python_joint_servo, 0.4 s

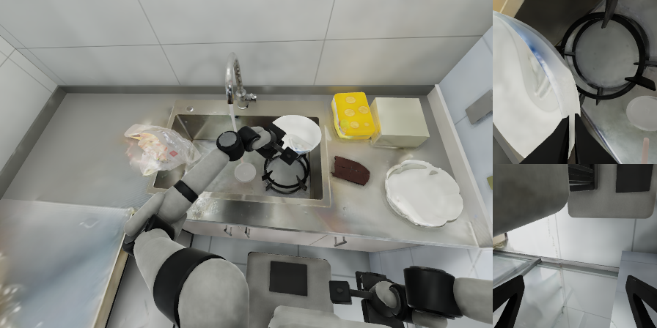R joints -89 65 -125 -147 40 56 -21, 47 -138 281, -36 6 -93, 93 -7 -37, 89. L joints -28 47 -33 -111 -32 -7 -65, 503 92 284, 25 -38 -89, -70 57 -44, 4. Camera 120 101 933, 43 14 -89, 10 -99 -10
right.servo_j([-1.556, 1.137, -2.183, -2.571, 0.704, 0.970, -0.365])
right.gripper.move(0.089)
left.servo_j([-0.482, 0.818, -0.579, -1.936, -0.564, -0.123, -1.140])
left.gripper.move(0.004)

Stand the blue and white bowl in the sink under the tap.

left.servo_j([-0.315, 0.958, -0.556, -1.695, -0.671, -0.139, -0.871])
left.gripper.move(0.000)
